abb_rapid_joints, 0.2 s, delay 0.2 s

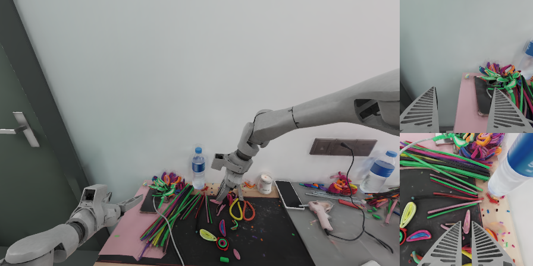R joints 56 -30 -131 -89 72 -33 32, 545 -61 43, 6 30 -95, 98 -18 0, 18. L joints 82 11 -22 -145 -16 53 -13, 499 320 97, 88 -8 -47, -9 -100 0, 118. Base. Camera 41 27 615, 89 0 -46, 0 -100 0
T_ROB_R: MoveAbsJ [56.4,-29.9,-130.6,-88.8,71.6,-33.1,31.6], vmax, fine, tool0;
T_ROB_R: g_MoveTo 18.2;
T_ROB_L: MoveAbsJ [82.0,11.2,-21.9,-144.7,-15.9,53.0,-13.0], vmax, fine, tool0;
T_ROB_L: g_MoveTo 118.5;
Set_base [0.0,0.0,0.0];

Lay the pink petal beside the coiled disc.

T_ROB_R: MoveAbsJ [55.0,-30.7,-129.5,-89.5,75.3,-35.6,26.7], vmax, fine, tool0;
T_ROB_R: g_MoveTo 17.9;
